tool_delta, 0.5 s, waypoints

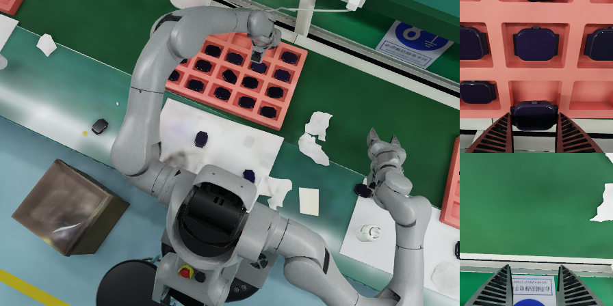R 493 1218 355, 26 71 66, -93 0 36, 61. L 136 1318 758, 15 91 39, -93 0 36, 58. Camera 1392, -1 97 24, 100 1 0

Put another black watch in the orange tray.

R500500500500500500501 L510501523500500500494
